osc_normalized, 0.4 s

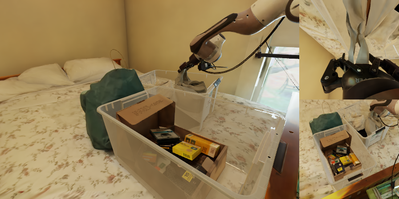R 810 -104 177, 70 0 -72, -1 100 0, 88. Camera 168 783 441, 68 -60 -42, -66 -75 -1

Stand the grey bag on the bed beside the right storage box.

[-0.003, -0.001, 0.005, -0.005, 0.002, -0.004, 0.23]
